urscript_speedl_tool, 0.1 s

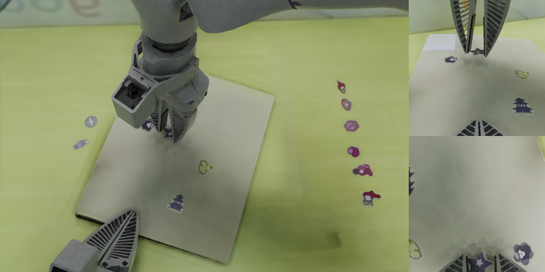R -56 764 467, -5 100 4, -80 -6 59, 24. L -112 790 322, 32 42 85, 94 0 -35, 0. Camera 817, 0 86 51, 100 0 0

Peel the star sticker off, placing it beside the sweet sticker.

speedl(in_tool([0.008, 0.009, -0.001, -0.03, -0.01, -0.01]), a=5) # right
rq_move(212) # right
speedl(in_tool([0.000, 0.000, 0.000, 0.00, 0.00, 0.00]), a=5) # left
rq_move(255) # left
